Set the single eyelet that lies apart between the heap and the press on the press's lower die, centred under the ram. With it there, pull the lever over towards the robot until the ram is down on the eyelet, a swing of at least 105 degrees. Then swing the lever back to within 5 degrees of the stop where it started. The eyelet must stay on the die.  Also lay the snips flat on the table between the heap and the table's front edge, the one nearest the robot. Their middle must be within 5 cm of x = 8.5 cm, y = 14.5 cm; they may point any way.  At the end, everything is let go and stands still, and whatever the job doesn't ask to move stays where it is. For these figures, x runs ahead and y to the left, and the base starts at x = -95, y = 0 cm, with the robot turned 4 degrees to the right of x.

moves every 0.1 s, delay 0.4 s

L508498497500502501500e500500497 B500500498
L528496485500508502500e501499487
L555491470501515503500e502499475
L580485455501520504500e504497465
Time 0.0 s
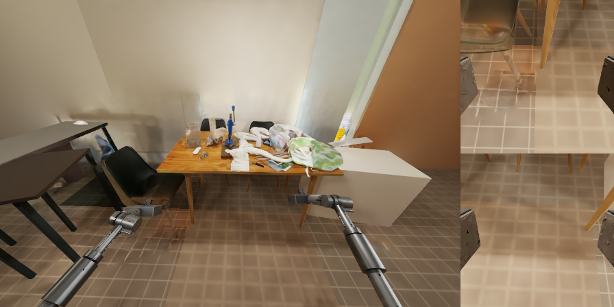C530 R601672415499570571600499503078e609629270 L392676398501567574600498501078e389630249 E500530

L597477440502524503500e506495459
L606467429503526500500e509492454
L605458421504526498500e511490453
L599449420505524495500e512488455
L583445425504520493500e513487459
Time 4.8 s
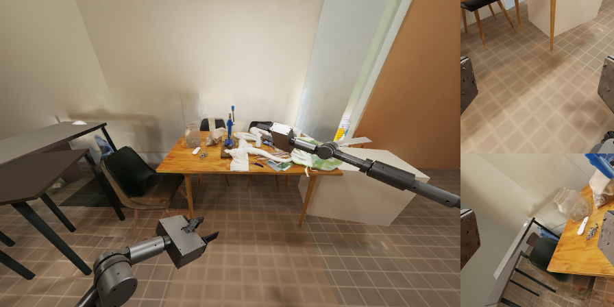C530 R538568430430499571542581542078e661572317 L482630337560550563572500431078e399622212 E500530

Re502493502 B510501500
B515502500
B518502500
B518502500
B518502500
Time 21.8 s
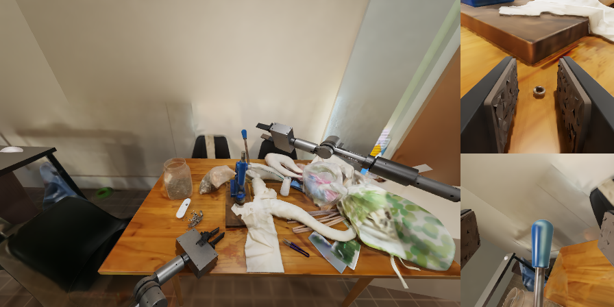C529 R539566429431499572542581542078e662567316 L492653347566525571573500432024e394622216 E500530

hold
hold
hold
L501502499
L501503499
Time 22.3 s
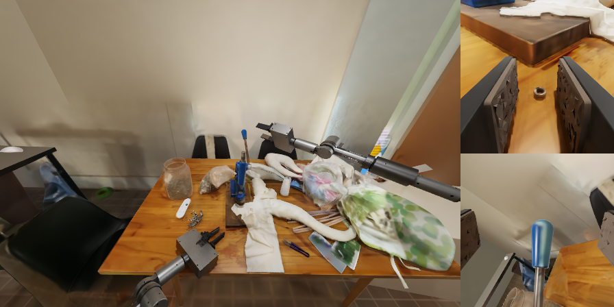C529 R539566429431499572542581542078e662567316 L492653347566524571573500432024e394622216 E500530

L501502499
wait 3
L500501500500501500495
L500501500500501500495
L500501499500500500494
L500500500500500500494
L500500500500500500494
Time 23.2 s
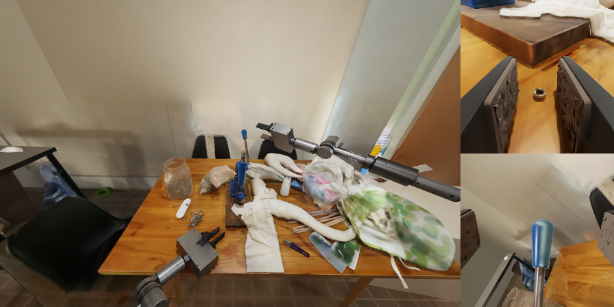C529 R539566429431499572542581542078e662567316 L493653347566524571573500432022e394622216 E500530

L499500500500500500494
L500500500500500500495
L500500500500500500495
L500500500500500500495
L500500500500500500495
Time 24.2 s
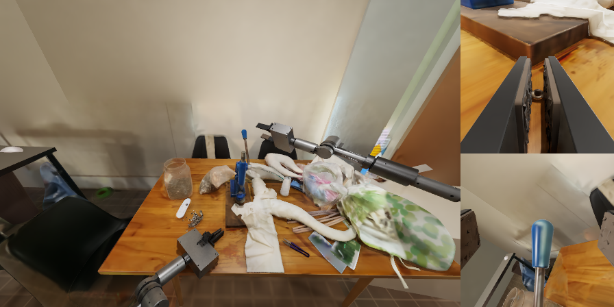C529 R539566429431499572542581542078e662567316 L493653347566524571573500432006e394622217 E500530

L500485500
L500485500
L500485500
L500487501
L500493501
L500498500
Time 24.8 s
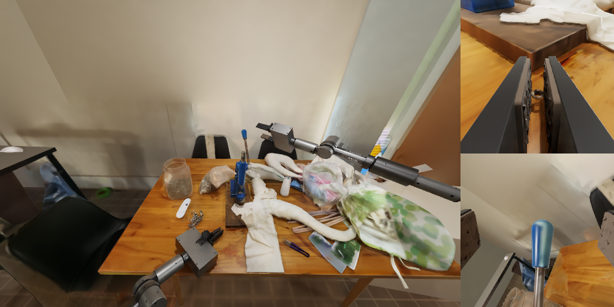C529 R539566429431499572542581542078e662567316 L492650347566525571573500432007e394622216 E500530

hold
hold
hold
hold
L505496504502500499500e500502505
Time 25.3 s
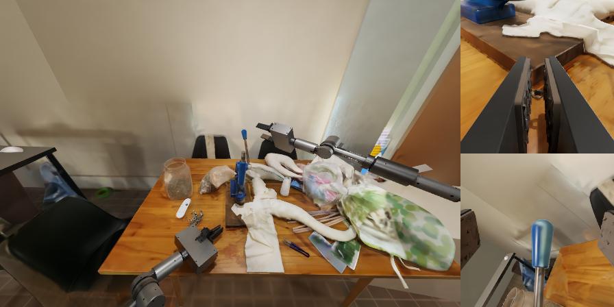C529 R539566429431499572542581542078e662567316 L492646347566525571573500432007e395622216 E500530

L515491514505501495500e498508521
L525482526509503491500e495514541
L530473537513504488500e495516557
L529466543515504486500e497514566
L524462545515503486500e499509569
L517460543513502487500e501504565
L511465536511502490500e502500553
L506477522507501494500e503499533
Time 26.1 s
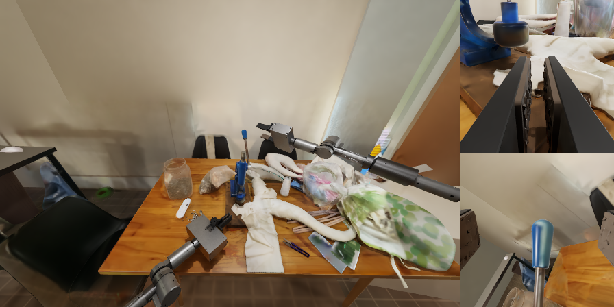C529 R539566429431499572542581542078e662567316 L503638359571504570570498429007e393627233 E500530

L503489508503500498500e502499513
L501497502
hold
hold
hold
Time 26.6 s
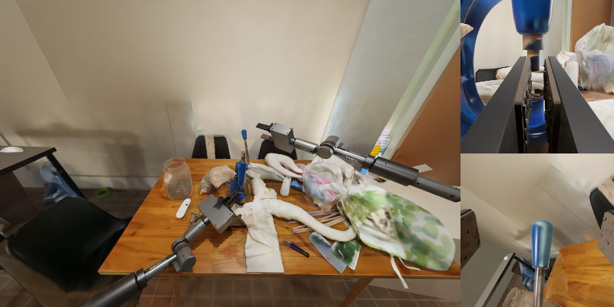C529 R539566429431499572542580542078e662567316 L510622376572478566568500427007e394629259 E500530

L503502504e503500505
L509506512e509499514
L511505514e511499516
L507501507e506499508
L502499501
hold
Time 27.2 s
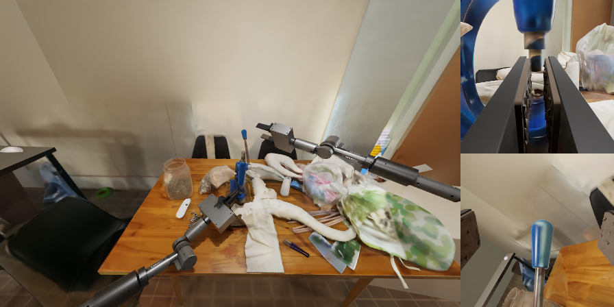C529 R539566429431499572542580542078e662567316 L511623378572478566568500427007e394629260 E500530

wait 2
L501500501
L503500502
L504499502
L503500501
L502500502
L502500503
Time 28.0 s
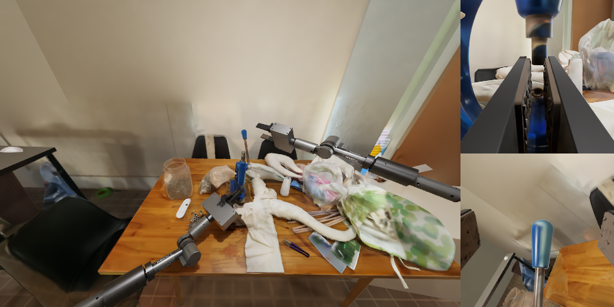C529 R539566429431499572542580542078e662567316 L513624381572478566568500426007e396628264 E500530

L502499502
hold
hold
hold
hold
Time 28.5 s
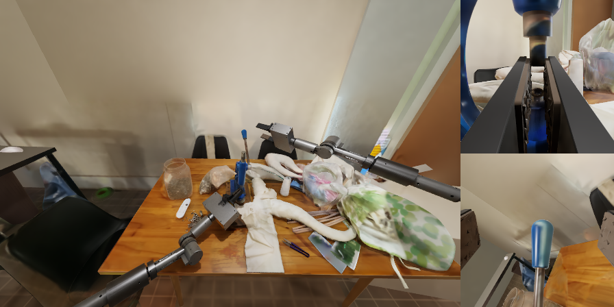C529 R539566429431499572542580542078e662567316 L514624382572478566568500427007e398628265 E500530

L500501501
L501501501
hold
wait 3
L500500501500500499529
L500500501500500499529
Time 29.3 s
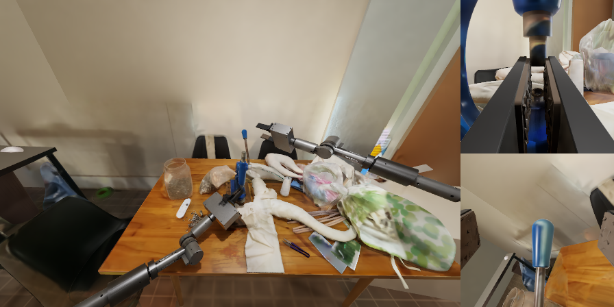C529 R539566429431499572542580542078e662567316 L515624382572478566568501427007e398628266 E500530

L500500500500500500511
hold
hold
hold
hold
hold
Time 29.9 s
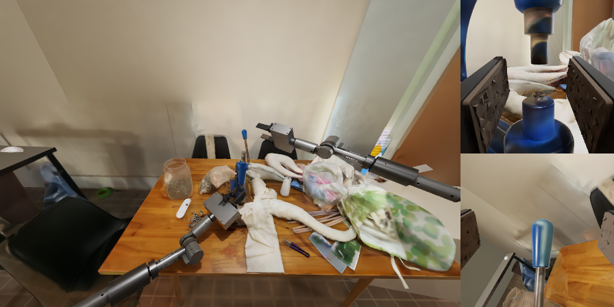C529 R539566429431499572542580542078e662567316 L515625382572478566568500427036e398628265 E500530

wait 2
L498500499e499500497
L493499494498500501500e495501489
L485499488496499501500e491502477
L475498483495498501500e488502465
L466498479494496503500e486501455
L457496478494495504500e484498448
L448493478493493504500e485494443
L440491478492491506500e486489439
L434489478491490506500e487484438
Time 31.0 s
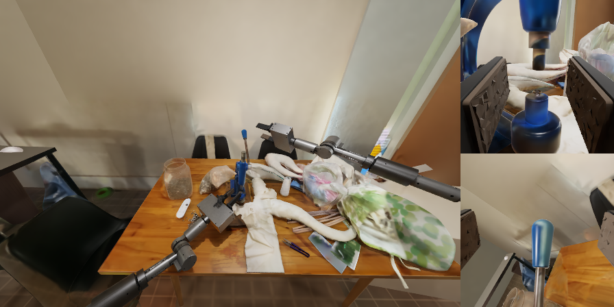C529 R539566429431499572542580542078e662567316 L508622376570482569569497428036e395629254 E500530

L429488478492489507500e489480440
L428487479493489508500e492476443
L431487479493489507500e495475449
L437487481493489506500e497475456
L446488483494490506500e499477464
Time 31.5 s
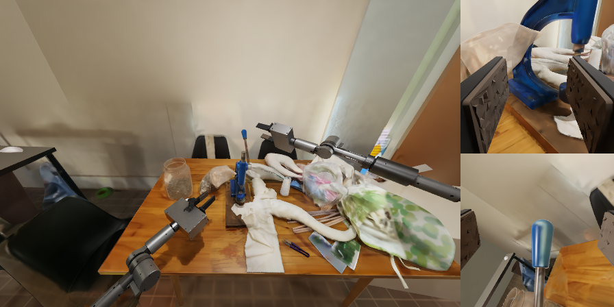C529 R539566429431499572542580542078e662567316 L477616364560498580580495440036e388624224 E500530

L460490487496493505500e499482474
L476495492497496503500e500489485
L491498497e500496494
hold
hold
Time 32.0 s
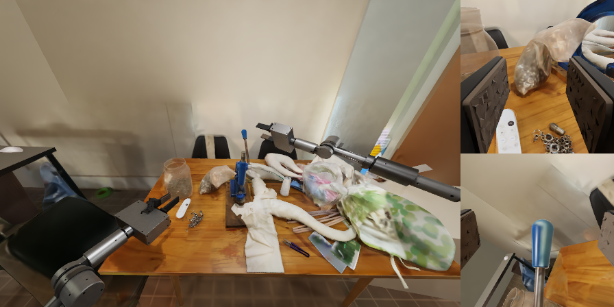C529 R539566429431499572542580542078e662567316 L444608355543514589590499457036e386612201 E500530

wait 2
R494500503500499502500e496498504
R480503509499498507500e484506512
R465505515498498513500e468518519
R458510519497500516500e457524522
R459512521497502515500e453523521
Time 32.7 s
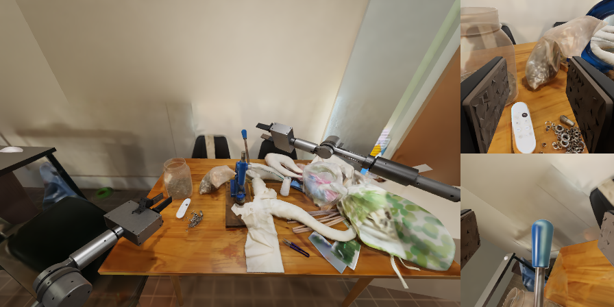C529 R539566430430499572542581542078e660568317 L440607353540517590591500459036e386610197 E500530

R466512520496503513500e458519516
R478509512498502507500e472511510
R491503503e489504503
R497500499
hold
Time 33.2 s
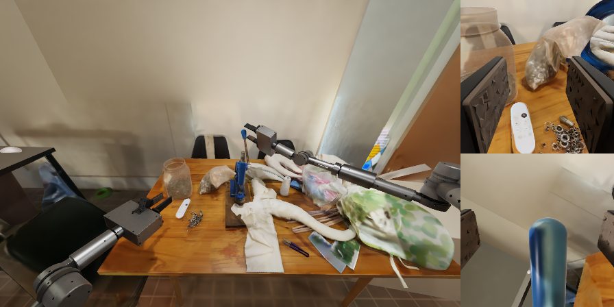C529 R522571439433486573522590538078e645575326 L440607353540517590591500459036e386610197 E500530

hold
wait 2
R500500500500500500460
R500500500500500500460
R500499500500500500467
R500500500500500500483
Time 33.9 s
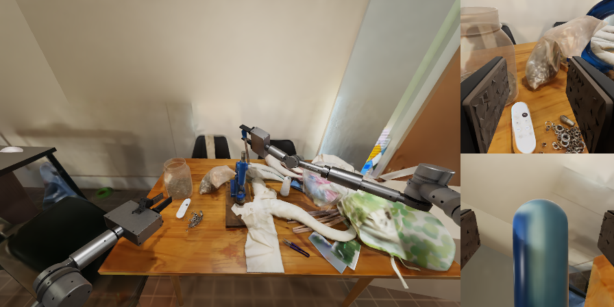C529 R517573441434484574519591537078e638578328 L440607353540517590591500459036e386610197 E500530

R500500500500500500495
hold
hold
R500500500500500500506
hold
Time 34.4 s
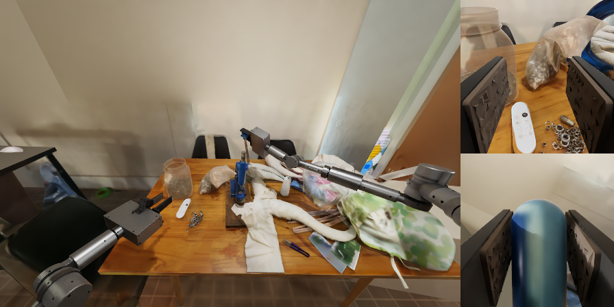C529 R517573441434484574519591537030e638578328 L440607353540517590591500459036e386610197 E500530

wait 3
R500498499501500500500e499502499
R500494498504501500500e499504498
R500489496507501500500e499505498
R500483493511501499500e499506497
R501478489514502499500e499507496
R501474485517503499500e498509495
R500471480520502499500e498510495
R501469475522502499500e498511494
R501468469524503499500e497513493
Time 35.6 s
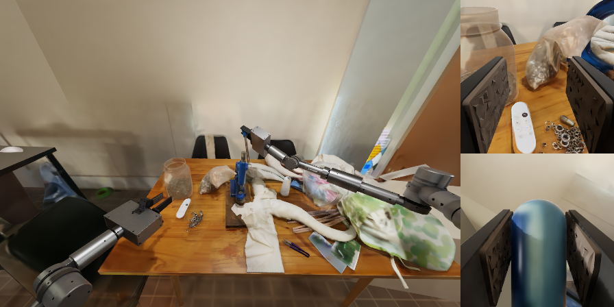C529 R517567438435475572519586547030e637581327 L440607353540517590591500459036e386610197 E500530

R501468464526503499500e497514492
R501469458527502499500e497514492
R501472452528502499500e497514491
R502477447529502499500e497514490
R501483444529502498500e497514490
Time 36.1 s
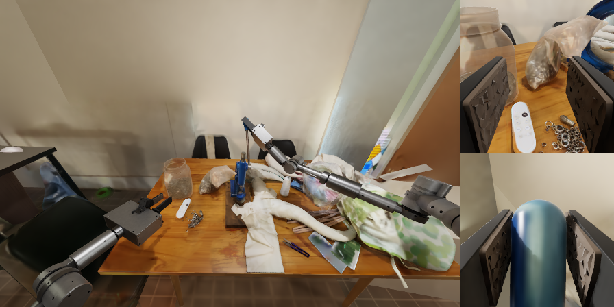C529 R518550425438448558521561577030e636587323 L440607353540517590591500459036e386610197 E500530

R501489443528501498500e497514489
R501496442528500498500e497514489
R500503442527500498500e497513490
R500509445525500498500e497512489
R500514448523499497500e497512489
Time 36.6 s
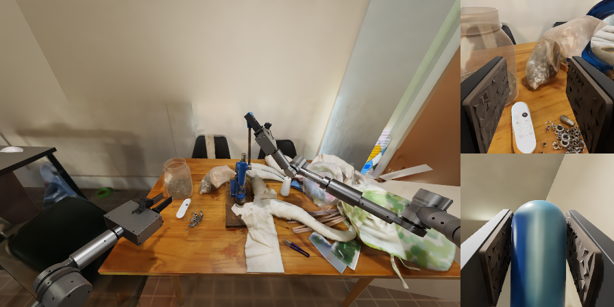C529 R518537396438426525523512596030e635594318 L440607353540517590591500459036e386610197 E500530

R500518452522498496500e497511490
R501521458519498496500e497510491
R501523464517498496500e498509491
R501523469514497496500e498507493
R501521475511497496500e498506494
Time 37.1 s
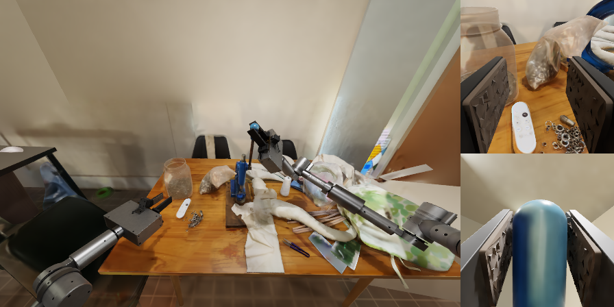C529 R519541366434426486523463590030e634601313 L440607353540517590591500459036e386610197 E500530

R501518481509498496500e498505494
R501513487506499497500e499504496
R500507493503499498500e500502498
R500503497e499500500
hold
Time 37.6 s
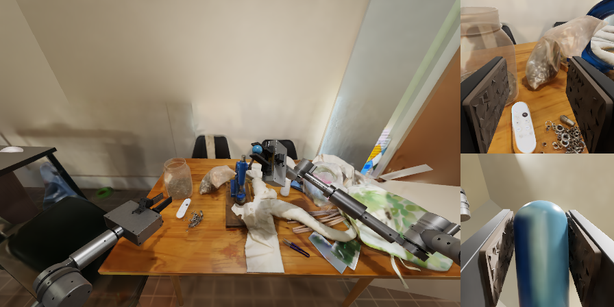C529 R519552349431438464517437576030e632605309 L440607353540517590591500459036e386610197 E500530

hold
hold
hold
R500499501e499500501
R500494505497500501500e500499502
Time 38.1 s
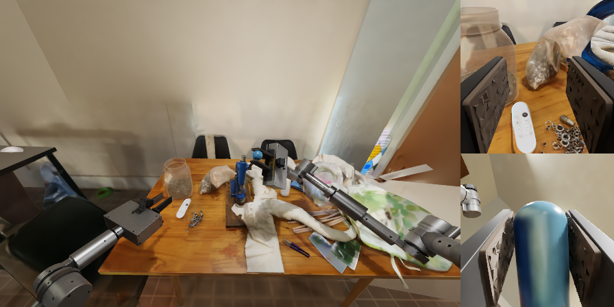C529 R520554346430441460516433573030e632606308 L440607353540517590591500459036e386610197 E500530

R500488511493500502500e501497503
R499483518491501503500e501495505
R499480524488502504500e501494507
R499478529486503504500e502493508
R499477535485503504500e502491509
R500477541482503505500e501490511
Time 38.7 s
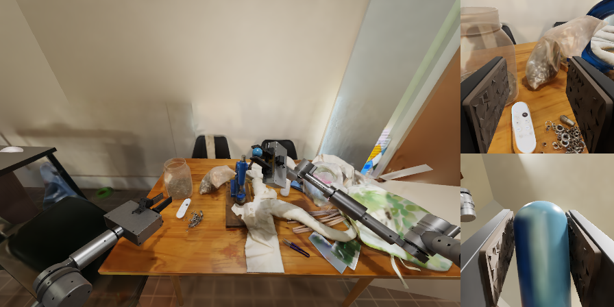C529 R519552349431437464515439578030e632605308 L440607353540517590591500459036e386610197 E500530

R500480547480503504500e502489511
R500484551478503503500e502488511
R500489555476503503500e503487511
R500495558475503503500e502486512
R499502559474502502500e502485512
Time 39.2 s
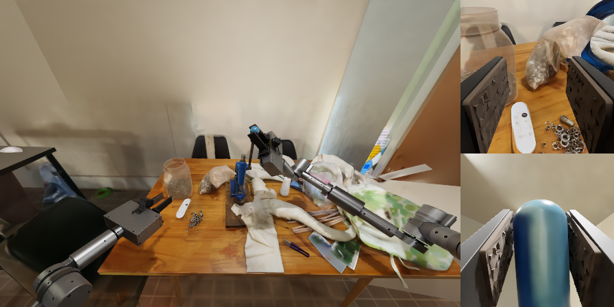C529 R519540368435424489520469593030e633601313 L440607353540517590591500459036e386610197 E500530

R499508559474501501500e503485511
R499515558473500500500e503485511
R499521554473500500500e504485510
R500526550474500500500e503485509
R499529545474499499500e503485509
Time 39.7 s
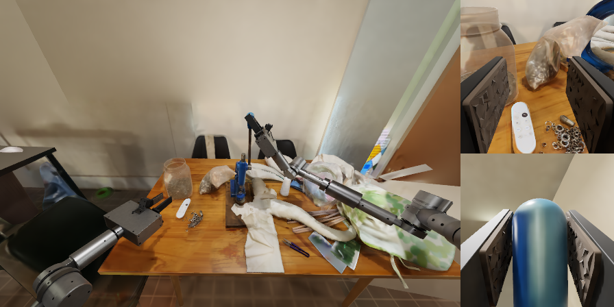C529 R518538398439426528522518596030e635594319 L440607353540517590591500459036e386610197 E500530

R499531539475499499500e503486508
R499532533477499500500e503487507
R499532526478498500500e502487507
R499528521480498500500e503488506
R499525516483498500500e502490505
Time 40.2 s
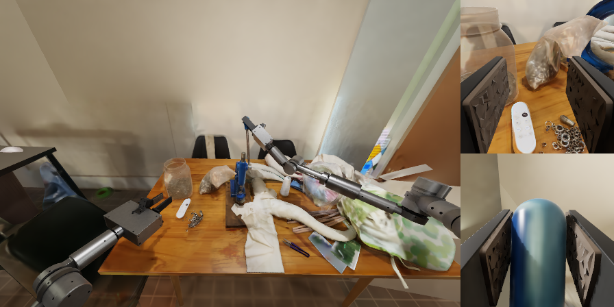C529 R517552426438450560521563574030e636586324 L440607353540517590591500459036e386610197 E500530

R500522512486498500500e502491504
R500518509488498500500e501493503
R500512506491499501500e501495502
R500507503496500500500e500497502
R500502501e500498501
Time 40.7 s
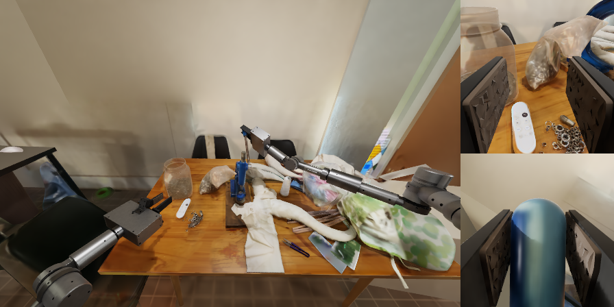C529 R517569439435476573521586546030e637580327 L440607353540517590591500459036e386610197 E500530

hold
hold
hold
hold
R500500500500500500536
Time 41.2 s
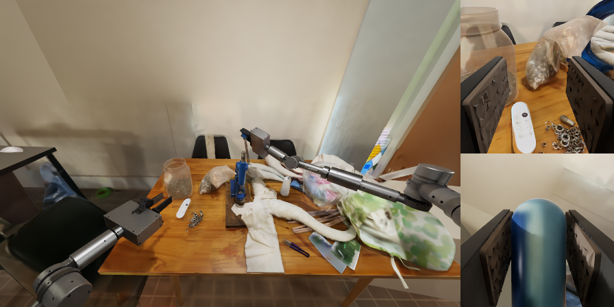C529 R517573441435484574520591538030e638578328 L440607353540517590591500459036e386610197 E500530

R499500500500500500536
R499500500500500500518
hold
hold
hold
hold
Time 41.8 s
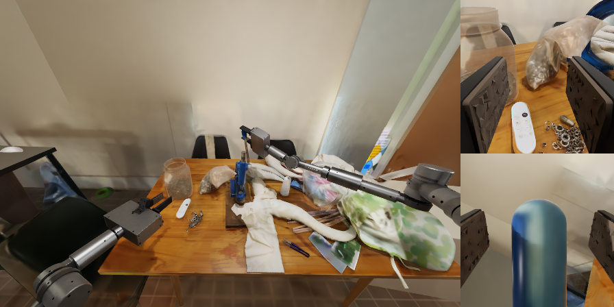C529 R517573441435484574519591537066e638578327 L440607353540517590591500459036e386610197 E500530

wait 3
R502501497500499499500e503500498
R506505490500499495500e510506491
R513510481500499491500e518513482
R520510473501498488500e526517474
R529508469503498484500e531518467
R537504466505498481500e533516462
R545501466508499478500e535510459
R549499467509500477500e533508458
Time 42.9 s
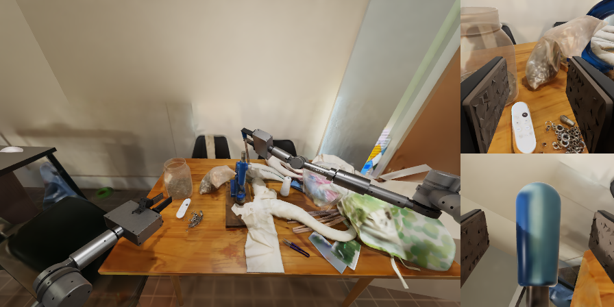C529 R520575435432490572527588538066e644582322 L440607353540517590591500459036e386610197 E500530

R550499470509501477500e529505460
R545499474508502479500e524501465
R536499481507502483500e518499473
R522500489504501490500e510499484
R509501496501500497500e504500494
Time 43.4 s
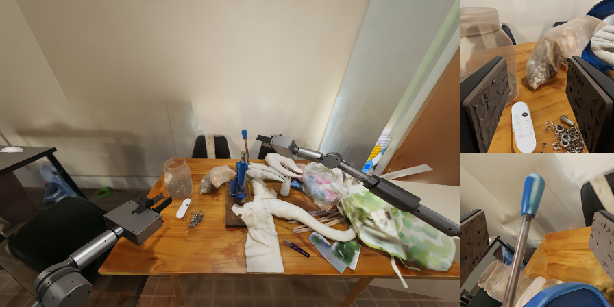C529 R542575416429508570557565550066e660589303 L440607353540517590591500459036e386610197 E500530

hold
hold
hold
hold
R499504498499500499500e499502499
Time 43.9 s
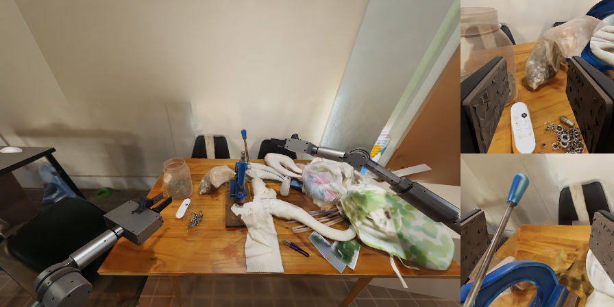C529 R554574409433515572569547555066e667589292 L440607353540517590591500459036e386610197 E500530

R495516491499499495500e497507496
R491531481498497491500e495513491
R490543471497495488500e492519485
R490552463496493485500e489524480
R491559455495492482500e487528475
R494561449495492481500e484529470
